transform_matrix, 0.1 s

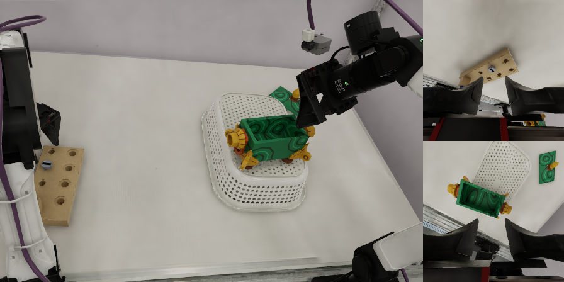R 279 -196 246, 49 29 -82, 51 -86 0, 67. L 332 347 74, 2 -2 -100, 81 -59 3, 56. Camera -249 190 731, 66 -24 -71, -15 -97 19
right matrix: 0.710 0.509 0.487 0.279 0.416 -0.861 0.292 -0.196 0.568 -0.005 -0.823 0.246; gripper: 0.067
left matrix: 0.585 0.810 0.025 0.332 0.811 -0.585 -0.016 0.347 0.002 0.029 -1.000 0.074; gripper: 0.056

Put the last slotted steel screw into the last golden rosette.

left matrix: 0.584 0.812 0.011 0.329 0.812 -0.584 -0.013 0.346 -0.004 0.016 -1.000 0.075; gripper: 0.055
